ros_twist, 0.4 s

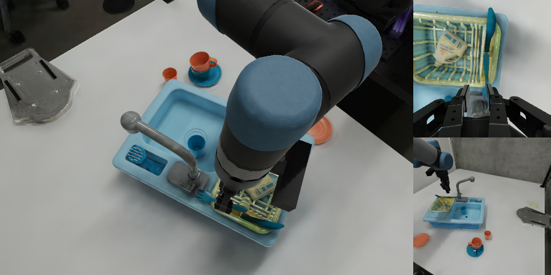R 669 110 192, 3 -9 -100, 89 45 -1, 25. Camera 795 203 685, -29 -34 -89, -74 67 -2

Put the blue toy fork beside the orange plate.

twist: {linear: {x: 0.010, y: 0.012, z: -0.025}, angular: {x: 0.06, y: 0.02, z: 0.03}}
gripper: {position: 0.025}
